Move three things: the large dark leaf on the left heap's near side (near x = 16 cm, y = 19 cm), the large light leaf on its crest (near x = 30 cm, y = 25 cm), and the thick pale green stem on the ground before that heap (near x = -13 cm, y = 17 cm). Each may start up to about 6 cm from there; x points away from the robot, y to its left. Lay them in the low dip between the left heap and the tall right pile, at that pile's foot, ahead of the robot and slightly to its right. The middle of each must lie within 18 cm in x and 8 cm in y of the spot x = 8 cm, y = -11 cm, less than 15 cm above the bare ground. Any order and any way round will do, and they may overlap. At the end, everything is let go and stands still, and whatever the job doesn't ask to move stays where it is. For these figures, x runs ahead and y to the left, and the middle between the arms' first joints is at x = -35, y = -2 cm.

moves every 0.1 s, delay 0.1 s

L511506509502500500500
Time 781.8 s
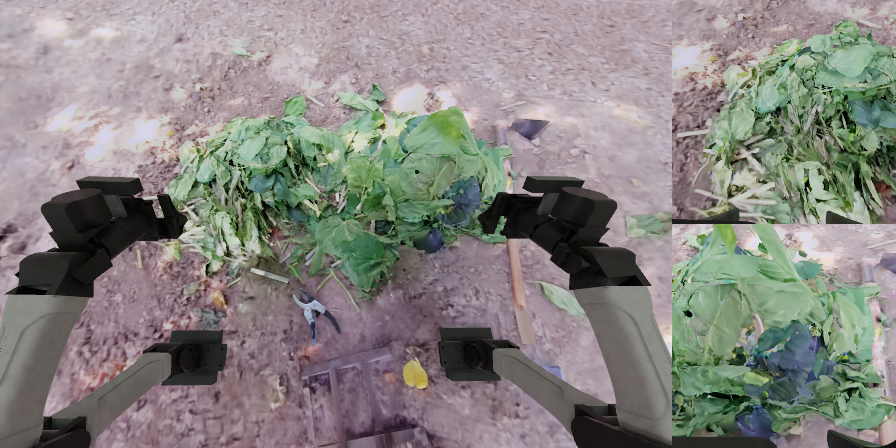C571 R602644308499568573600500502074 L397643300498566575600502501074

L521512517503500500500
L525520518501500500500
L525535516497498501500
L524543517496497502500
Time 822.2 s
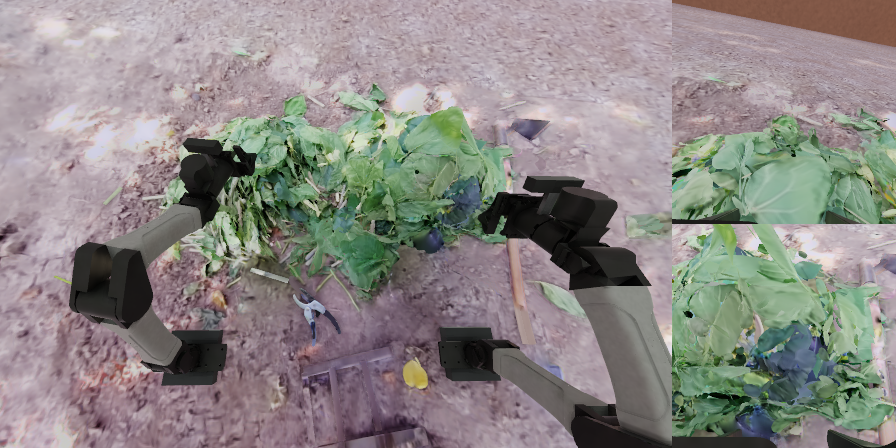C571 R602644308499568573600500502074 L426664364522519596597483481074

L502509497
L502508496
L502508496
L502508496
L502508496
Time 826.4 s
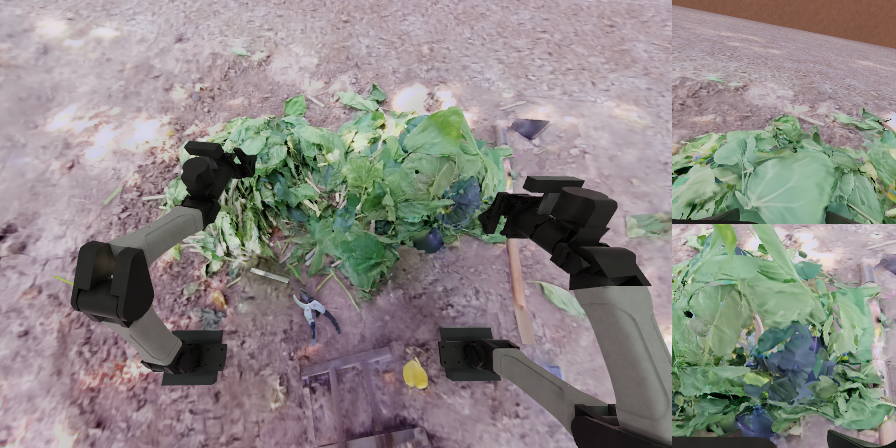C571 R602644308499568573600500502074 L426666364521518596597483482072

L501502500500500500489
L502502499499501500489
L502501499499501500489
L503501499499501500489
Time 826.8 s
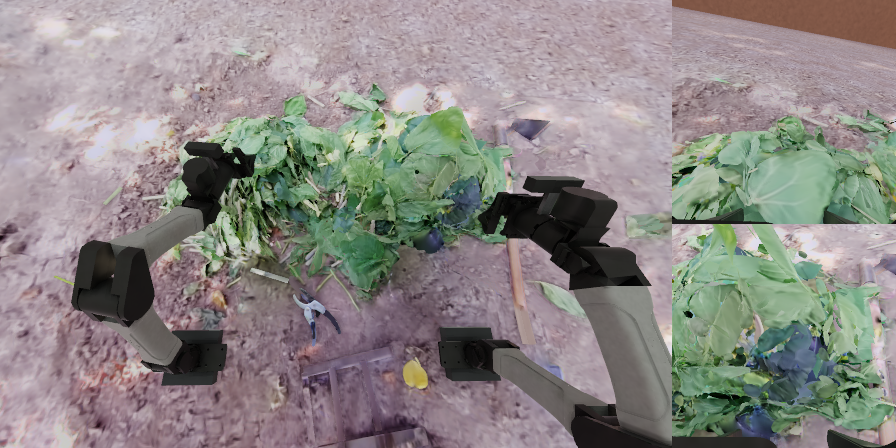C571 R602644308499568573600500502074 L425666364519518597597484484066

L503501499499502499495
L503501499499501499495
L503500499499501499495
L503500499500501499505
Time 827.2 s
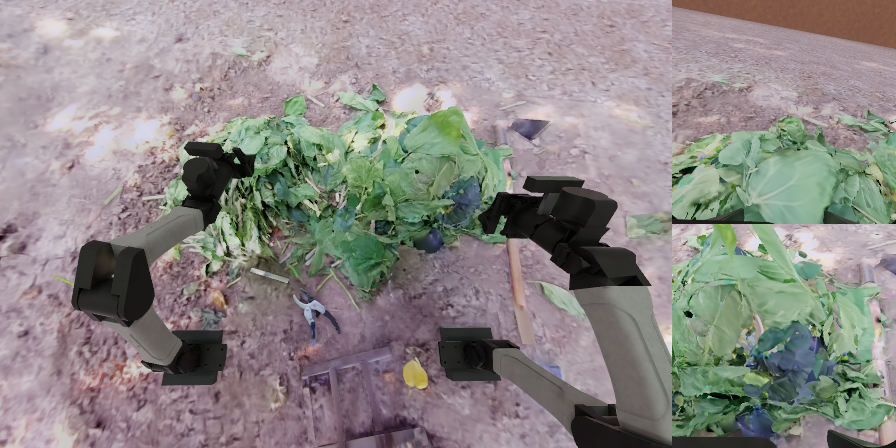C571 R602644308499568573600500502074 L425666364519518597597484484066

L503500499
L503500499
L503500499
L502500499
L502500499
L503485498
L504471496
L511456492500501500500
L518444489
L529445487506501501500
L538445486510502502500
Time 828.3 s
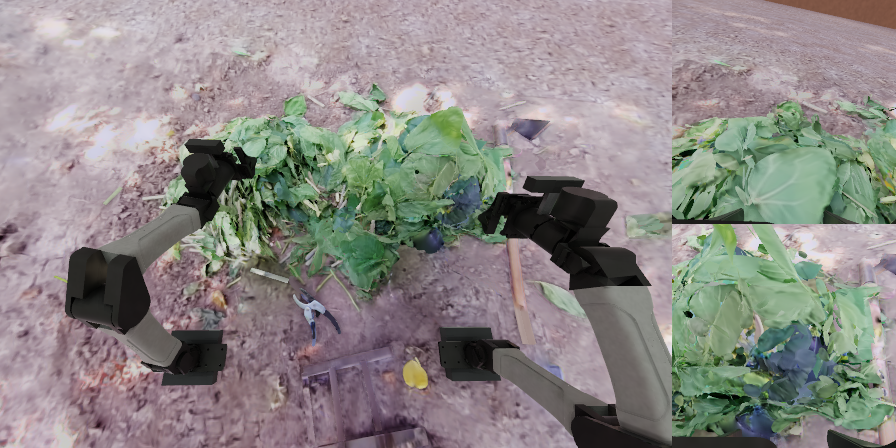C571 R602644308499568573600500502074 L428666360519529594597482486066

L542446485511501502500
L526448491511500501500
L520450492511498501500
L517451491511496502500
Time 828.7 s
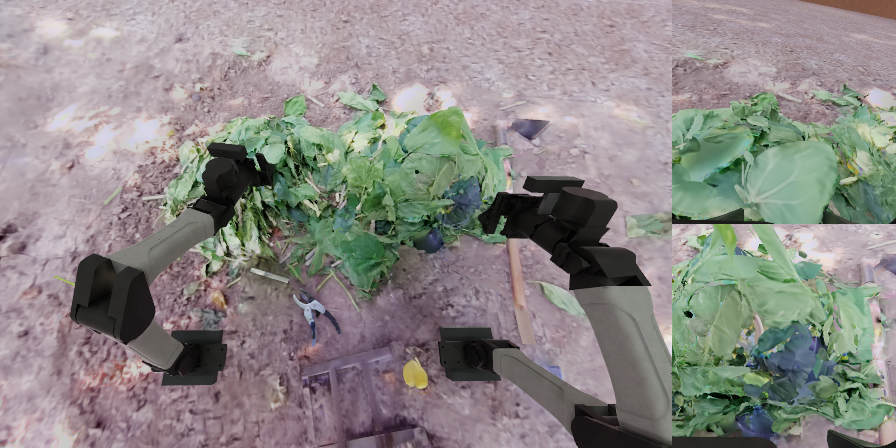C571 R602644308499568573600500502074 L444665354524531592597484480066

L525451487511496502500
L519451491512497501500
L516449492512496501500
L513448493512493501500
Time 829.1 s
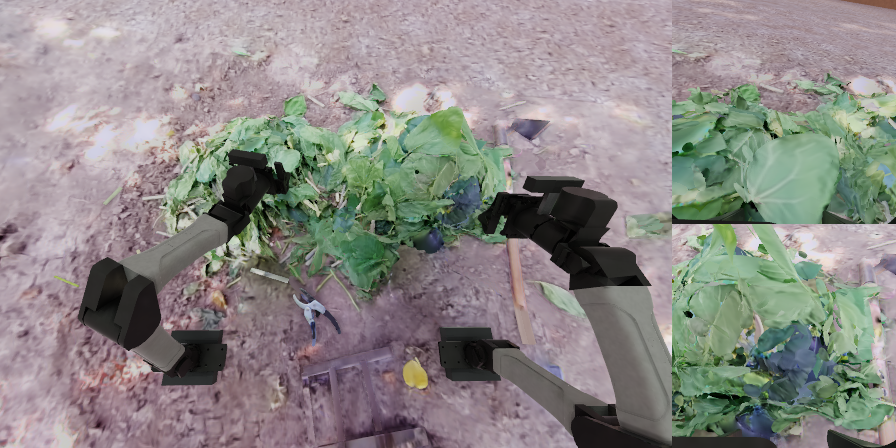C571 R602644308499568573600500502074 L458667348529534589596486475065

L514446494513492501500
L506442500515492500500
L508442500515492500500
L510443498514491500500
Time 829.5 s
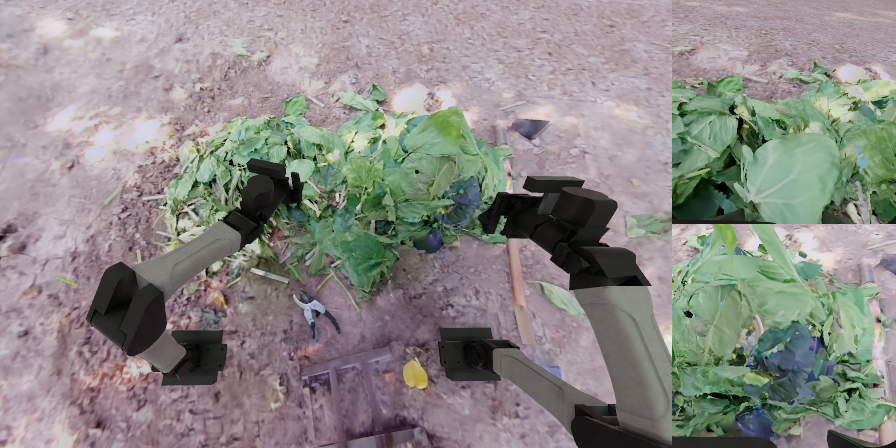C571 R602644308499568573600500502074 L467668342529536589596489473065

L513444496513491500500
L509441502514492498500
L511440503515492497500
L513441502515491497500
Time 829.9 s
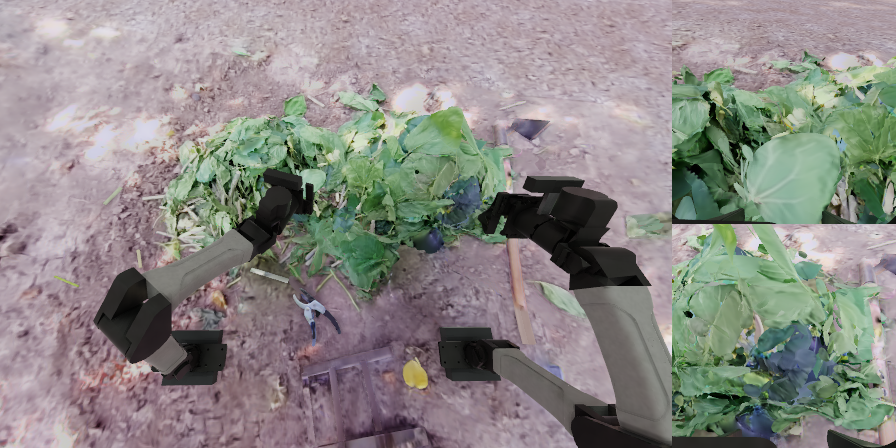C571 R602644308499568573600500502074 L476670334528539588596493472065

L516444499514491498500
L521449494514492498500
L522454493513492497500
L518459494512491497500
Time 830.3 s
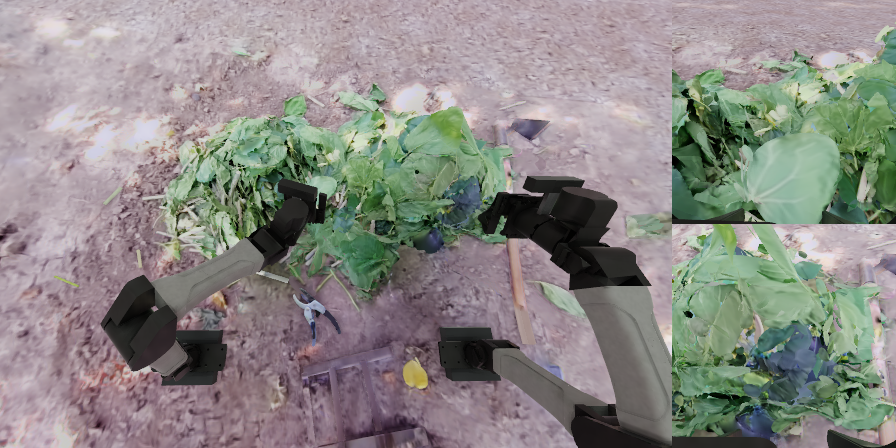C571 R602644308499568573600500502074 L484669327528538588596495471065

L516462494512490497500
L516463494512491497500
L517463494512491497500
L518464493511491496500
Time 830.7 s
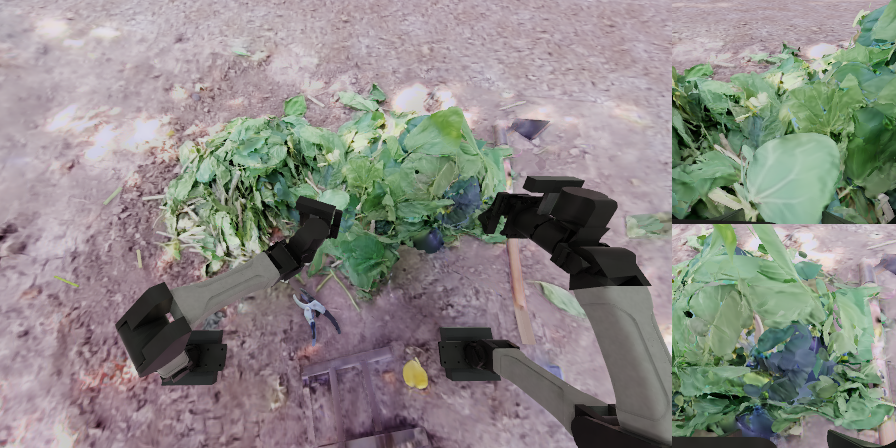C571 R602644308499568573600500502074 L494673318527539588596499471065

L518465492511491496500
L519463493511491495500
L521463493511491495500
L522463493511491494500
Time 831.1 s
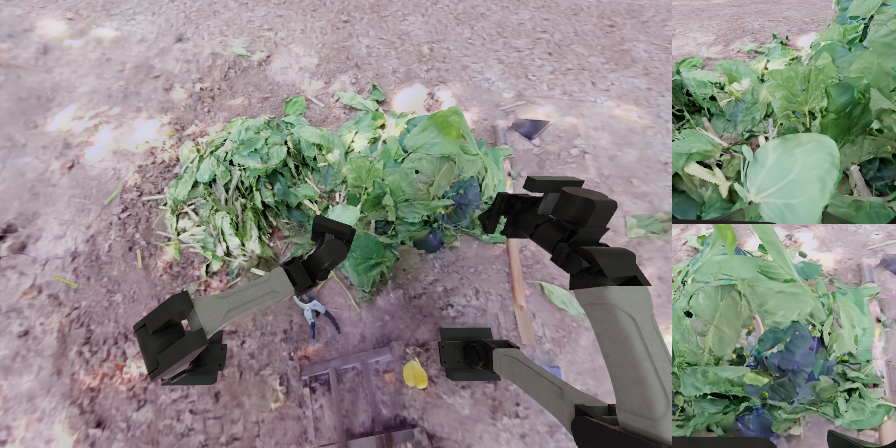C571 R602644308499568573600500502074 L502678308526540588595503470065

L522463493510491494500
L522467493510492494500
L523469495510492493500
L522470497510492493500
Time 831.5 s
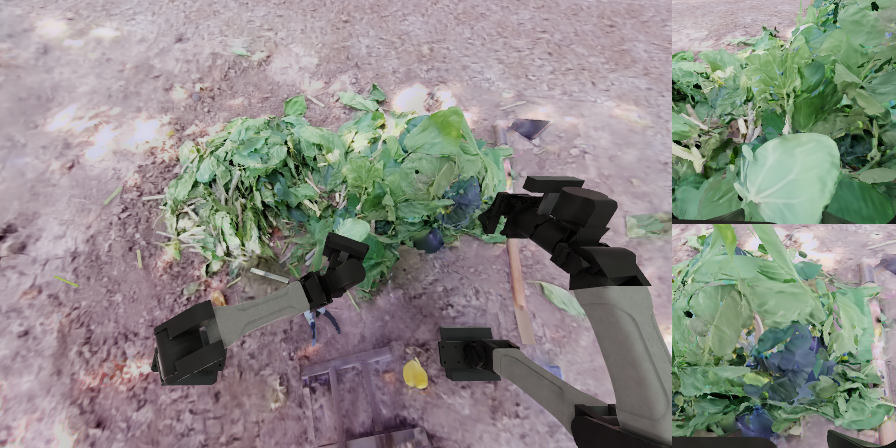C571 R602644308499568573600500502074 L510683298525541588595506470065

L517474503509492493500
L513477508510492492500
L508481515510492491500
L506481519510492491500
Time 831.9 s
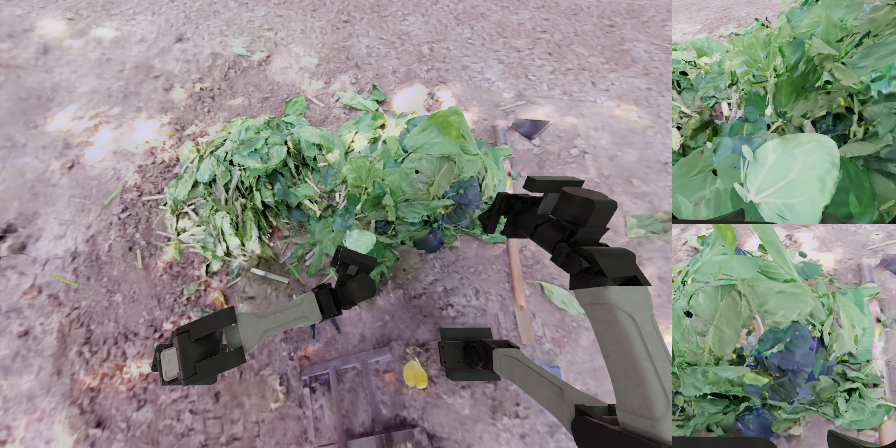C571 R602644308499568573600500502074 L516690293525541588595507470065

L502478519509492493500
L500479517508493494500
L501478517508493494500
L500474516508494494500
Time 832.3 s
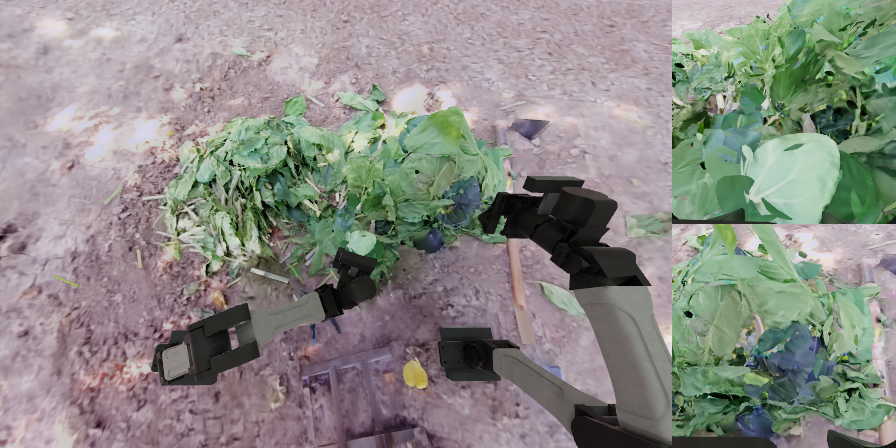C571 R602644308499568573600500502074 L517696293524539589596505472065

L499475516508494495500
L499476516508494495500
L499478516507494496500
L499481515507495496500
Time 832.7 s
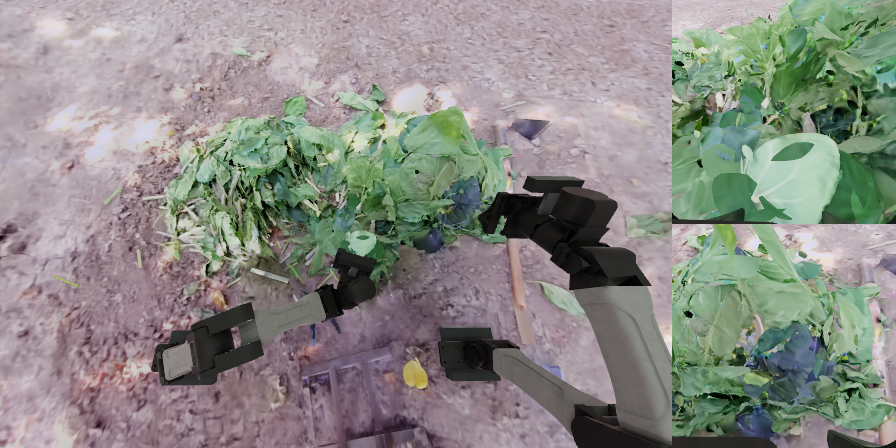C571 R602644308499568573600500502074 L517697293524538589596504473065

L499484515506495496500
L498487515506496497500
L499487515505496497500
L499486514505497498500
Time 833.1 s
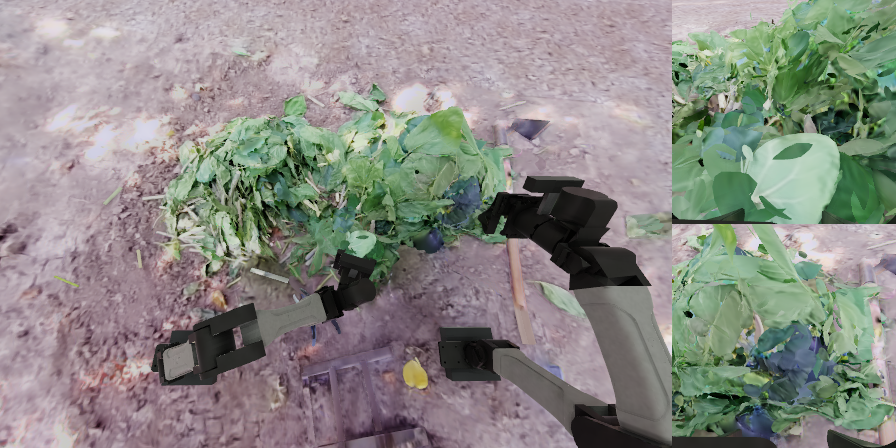C571 R602644308499568573600500502074 L517697293523536591597503474065

L500486513504497498500
L499486513504497498500
L500486514504497498500
L500486514504497498500
L500487513504498498500
L500487512504498498500
L500487513504498498500
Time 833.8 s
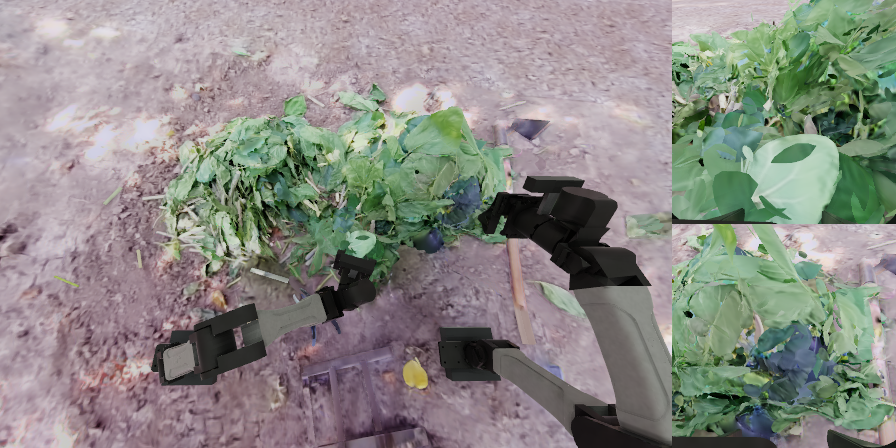C571 R602644308499568573600500502074 L517697294523535591597503475065

L499486512503498498500
L499487512503498498500
L499487512503497498500
L499487512503498498500
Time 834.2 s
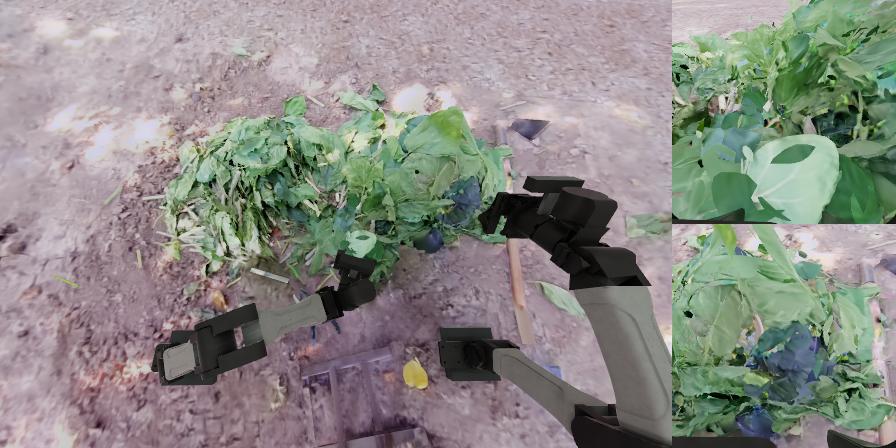C571 R602644308499568573600500502074 L517697294523534591597503475065

L499487511502498499500
L498489509502498499500
L499489508502498499500
L498489507502497499500
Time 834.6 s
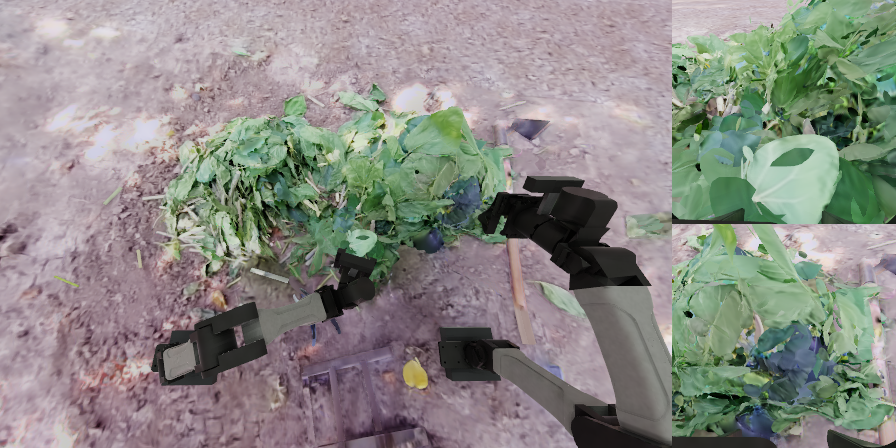C571 R602644308499568573600500502074 L518696295524534591597502474065

L498489506502497499500
L499490504502498499500
L500492501
L503493497
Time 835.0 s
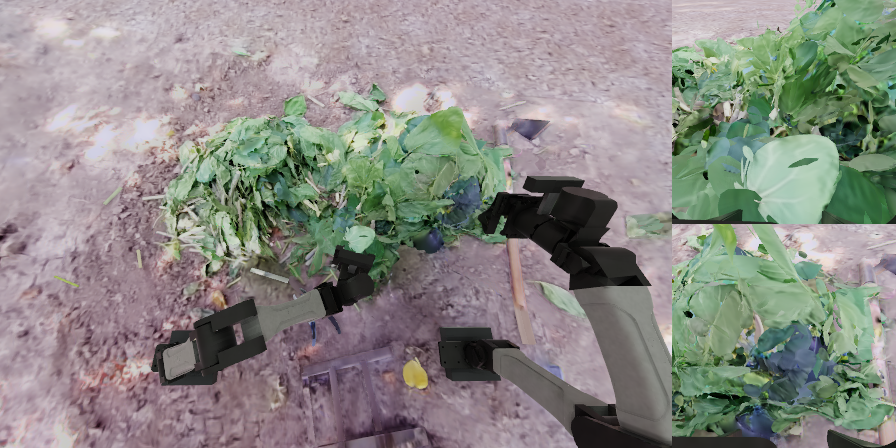C571 R602644308499568573600500502074 L515695298520533592597504477065

L506494494500501498505
L507494494
L507494495
L506494496
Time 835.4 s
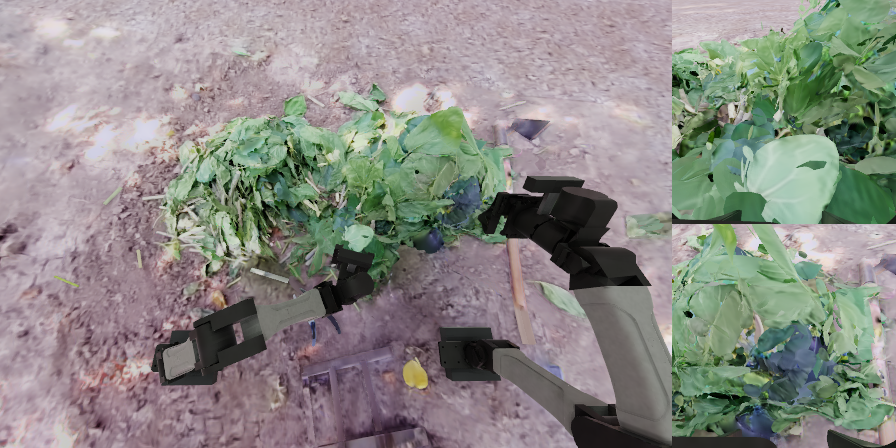C571 R602644308499568573600500502074 L515695298520533592597504478064

L504496496
L503497497
L502497498
L501497499
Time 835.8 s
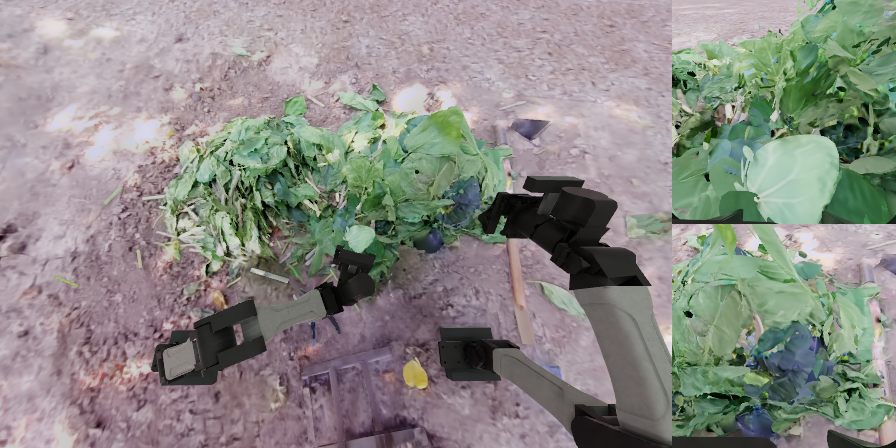C571 R602644308499568573600500502074 L516695297520533592597503477064

L501497500
L501497500
L501497500
L501497500
L501497500
L501497500
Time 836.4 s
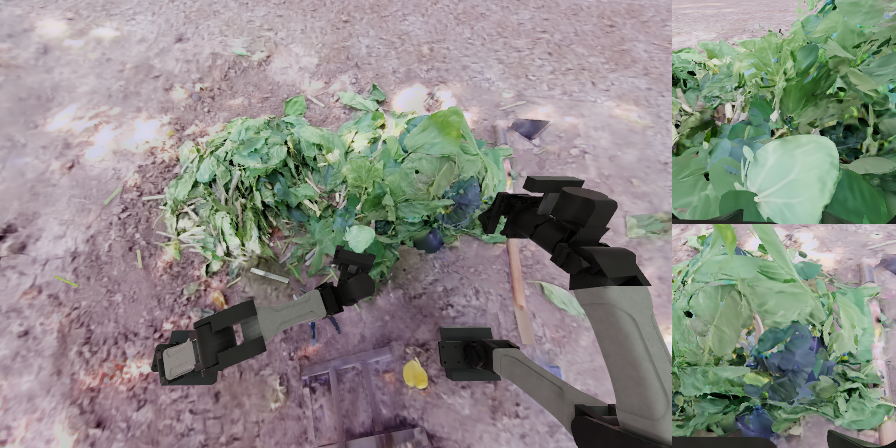C571 R602644308499568573600500502074 L516695297520533592597503477064

hold
hold
hold
hold
L500500500500500500514
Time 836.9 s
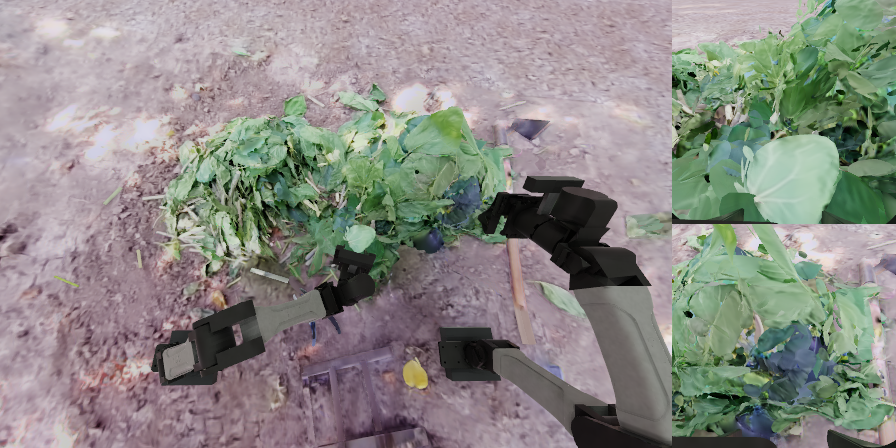C571 R602644308499568573600500502074 L516694297521532592597502477064

L500500500500500500511
L500500500500500500507
hold
hold
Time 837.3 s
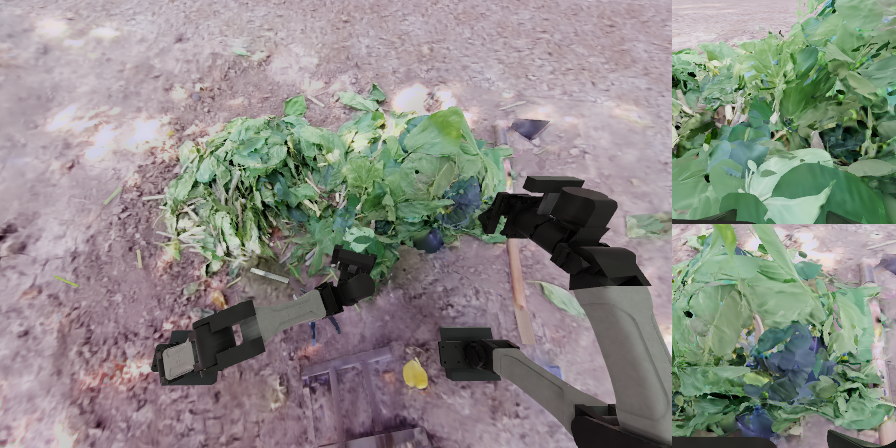C571 R602644308499568573600500502074 L516694297521532592597502477074

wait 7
L499488497
L499476493
L496467492500502500500
L493465493500504501500
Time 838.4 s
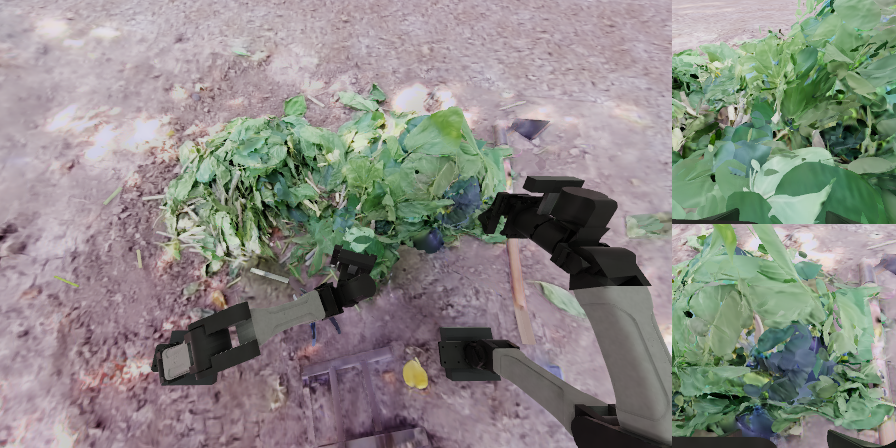C571 R602644308499568573600500502074 L516690296521534592597504477074

L484478495497508506500
L475496495494513514500
L470513494491517519500
L466519498490518521500
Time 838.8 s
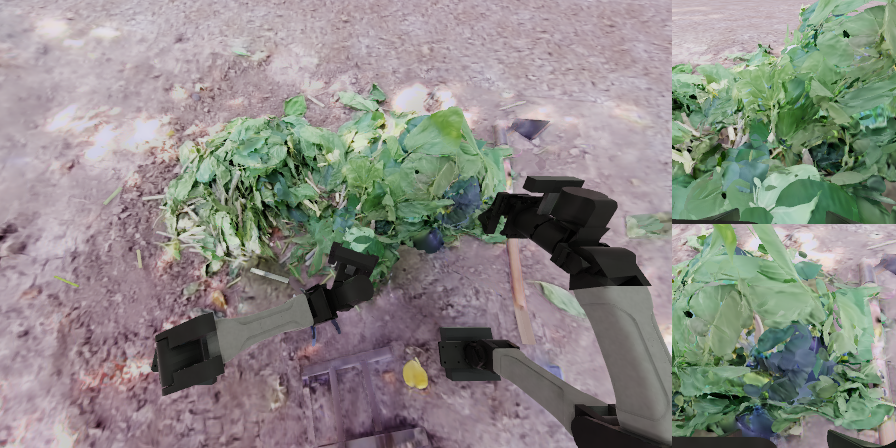C571 R602644308499568573600500502074 L514677293528536589595505468074

L465518500490519521500
L467514498490520520500
L469513496491521519500
L469513495491521519500
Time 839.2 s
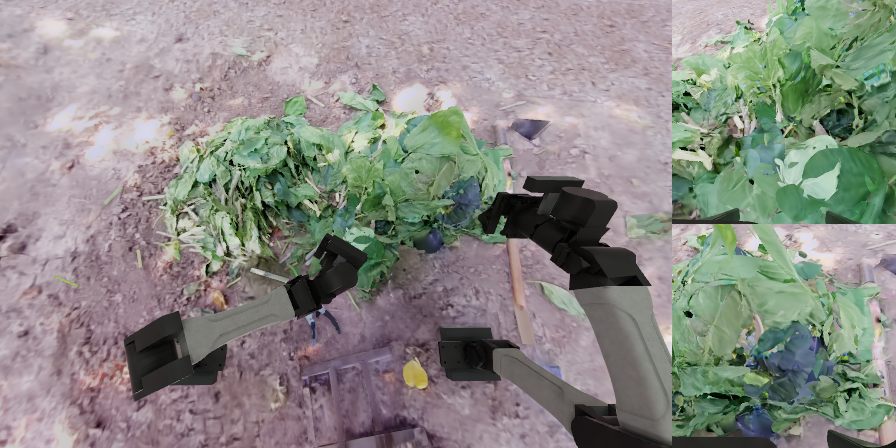C571 R602644308499568573600500502074 L504677292535550579586516452074

L468516495490521519500
L467517495490521519500
L468517494490521519500
L468517493490522519500
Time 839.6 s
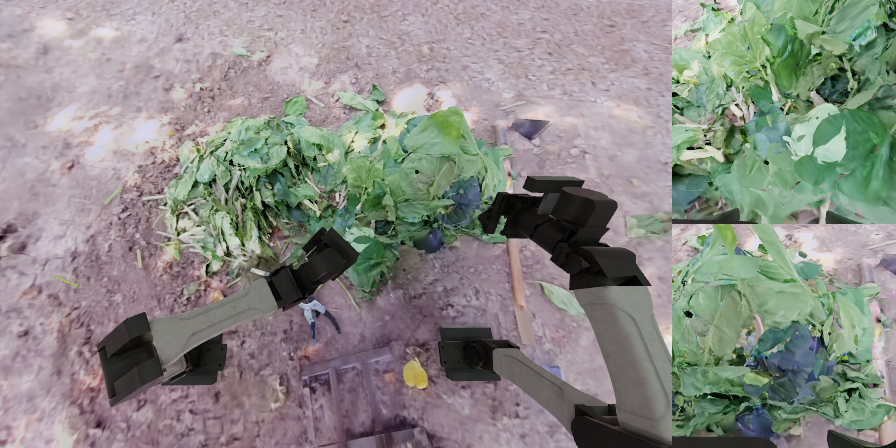C571 R602644308499568573600500502074 L495676291539564566572524435074

L470516493491522518500
L471513494491522516500
L470511494492521516500
L470509495492521515500
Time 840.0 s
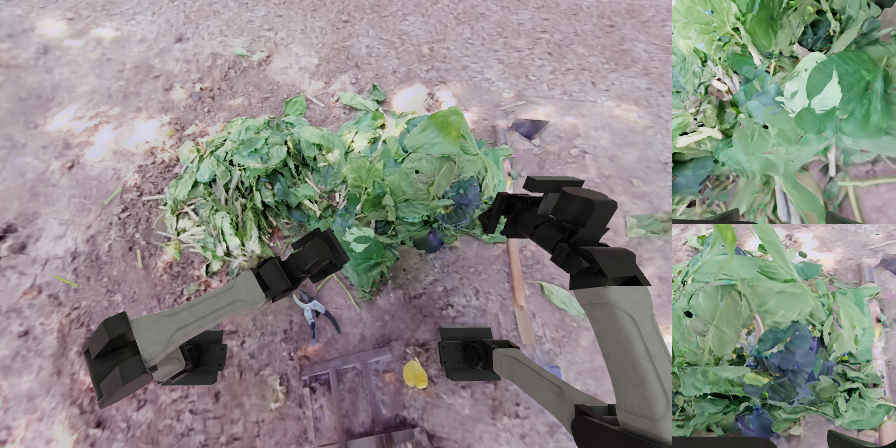C571 R602644308499568573600500502074 L485679287537579549553526419074

L470509495493521514500
L471509495493521513500
L471510494493521513500
L469512493492522514500
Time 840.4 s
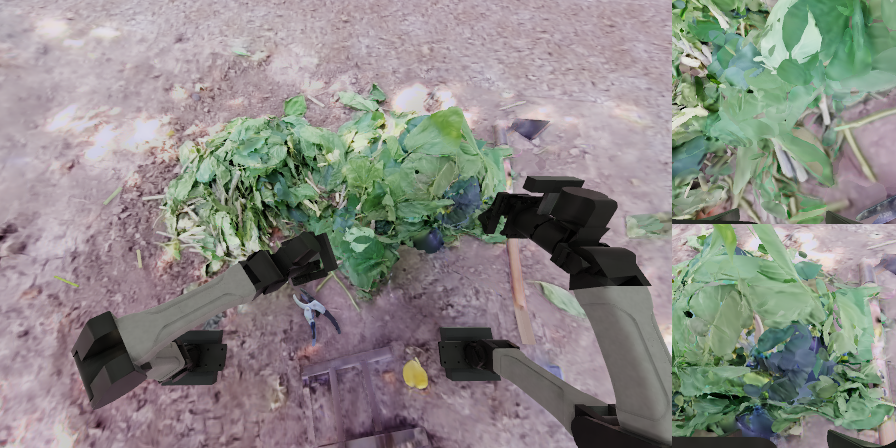C571 R602644308499568573600500502074 L474681284531589534532524408074

L469514493492521514500
L469515493492521514500
L468515493492521514500
L467516492492521515500
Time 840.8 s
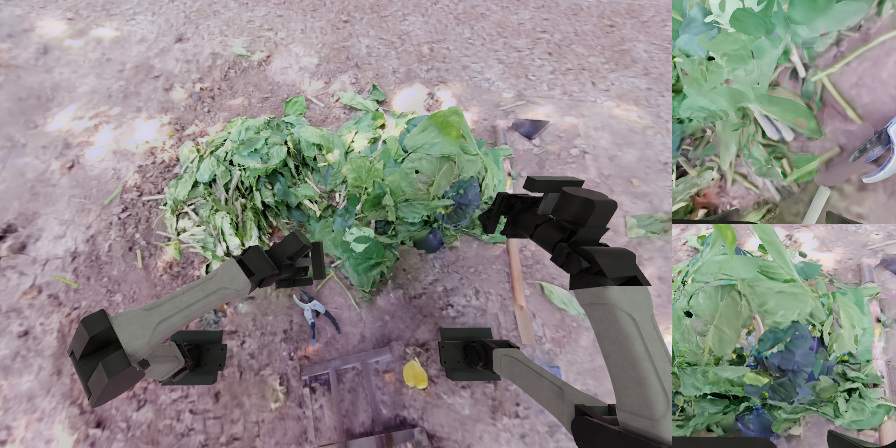C571 R602644308499568573600500502074 L463684279521596518508516402074

L476514496494516510500
L477515496494514510500
L475517494493513511500
L473518493493513511500
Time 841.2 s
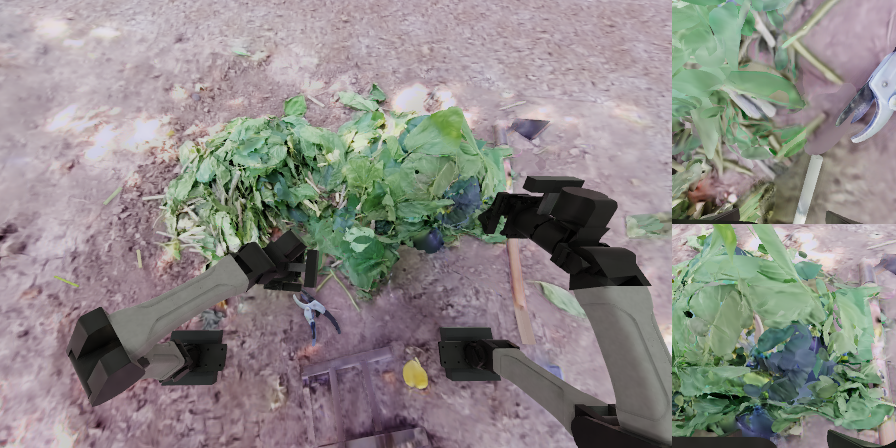C571 R602644308499568573600500502074 L457684277514599510492511401074

L480518496495509508500
L479519495494508509500
L479519493494507509500
L478519493494507509500
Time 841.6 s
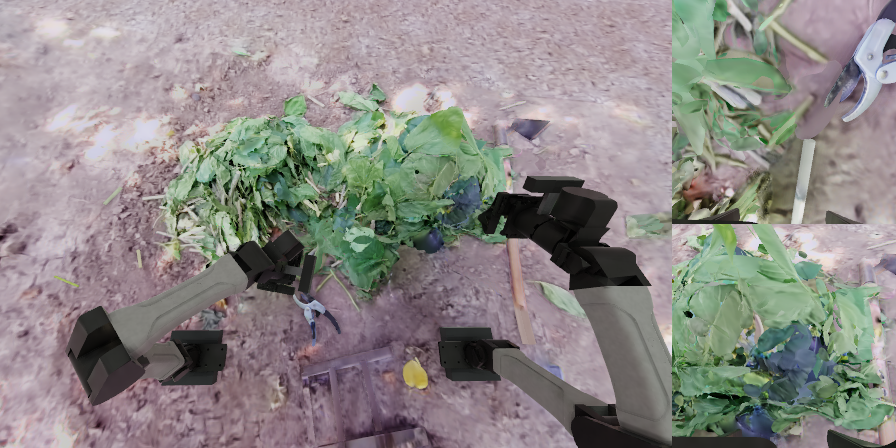C571 R602644308499568573600500502074 L454685277511599507484509402074

L478519493494506509500
L478519493494506510500
L478519494494505509500
L478519494494505509500
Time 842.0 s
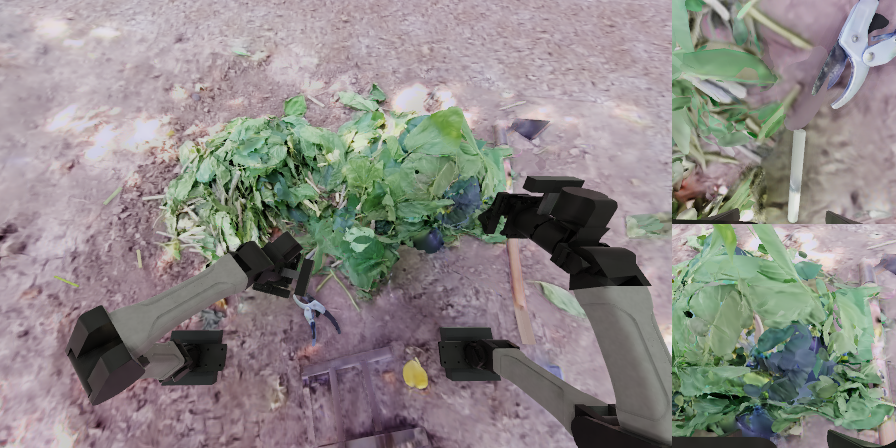C571 R602644308499568573600500502074 L452685275507600504477505403074

L480519494494504508500
L483518495495503507500
L485517496496501507500
L485517496496501507500
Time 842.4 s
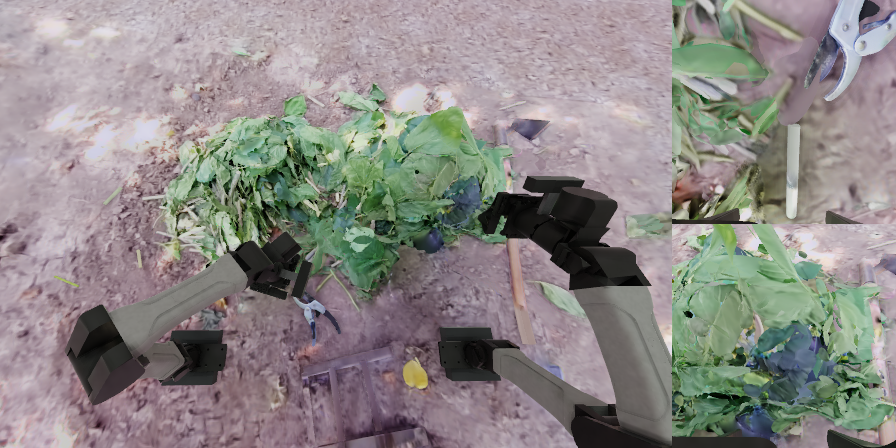C571 R602644308499568573600500502074 L450686275505600502474503404074

L485517496496500506500
L485517496496500506500
L488514497497500506500
L493510499498500504500
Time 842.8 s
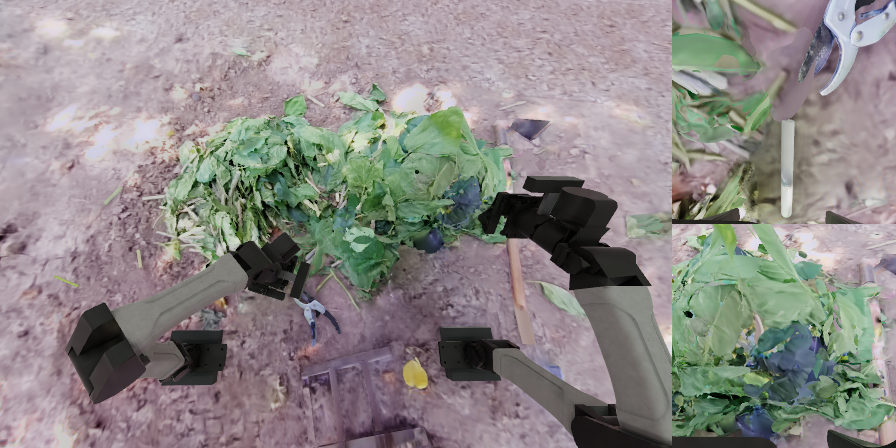C571 R602644308499568573600500502074 L448688274502600500474500403074

L497505500
L498502500
hold
hold
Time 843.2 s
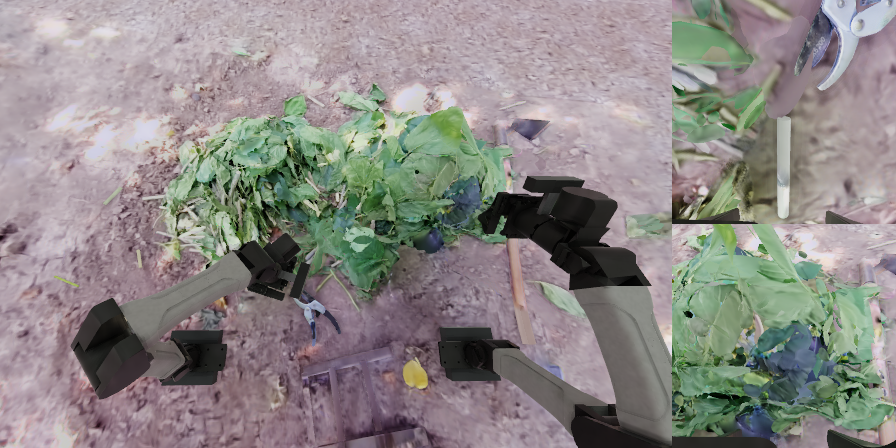C571 R602644308499568573600500502074 L447690274500600498474498404074

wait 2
L501513500500500500495
L501523500500500500495
L500522499499500501489
L499519499499500501489
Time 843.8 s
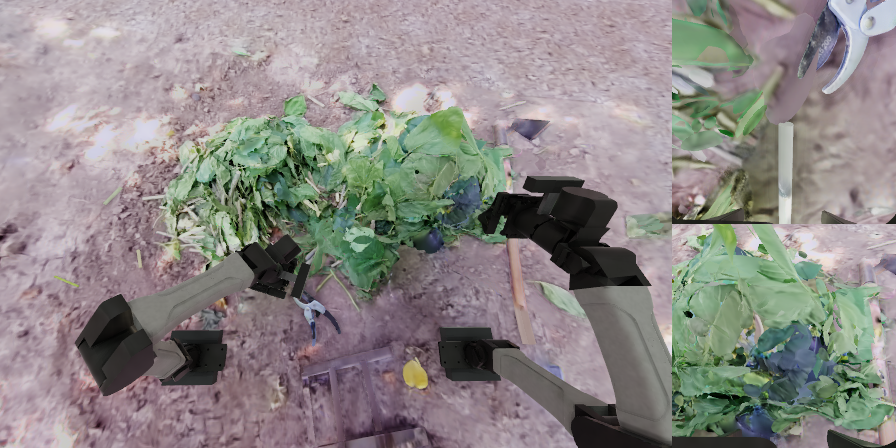C571 R602644308499568573600500502074 L447694274500600498474498404065

L501516501501499499489
L501516501501499499491
L500514499500499500490
L501511500
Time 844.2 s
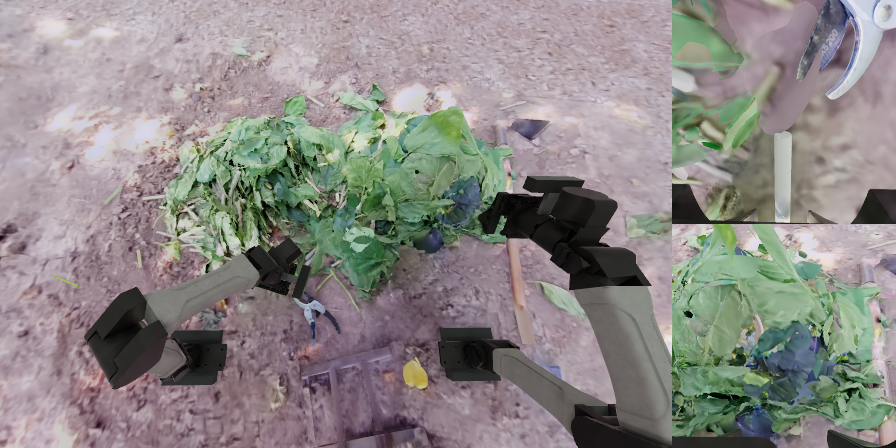C571 R602644308499568573600500502074 L446701274500600498474498404043

L501509501
L501508501
L501509500
L501509500
